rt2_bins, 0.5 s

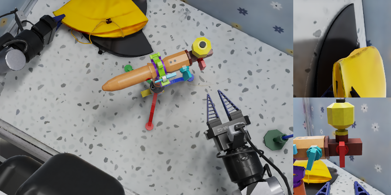R 450 -167 314, 65 76 1, 76 -65 -1, 29. L 509 405 67, 89 -5 -45, 43 -18 88, 11. Camera 191 -101 1317, 16 9 -98, 48 -87 0

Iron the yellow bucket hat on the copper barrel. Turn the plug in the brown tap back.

0 128 128 128 128 128 128 183 128 128 115 128 128 128 255
